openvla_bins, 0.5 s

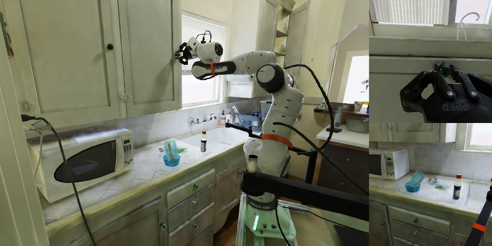R -46 -452 1229, -67 -18 72, 1 97 25, 32. Camera 581, 0 -97 -24

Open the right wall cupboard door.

162 147 54 128 141 131 0
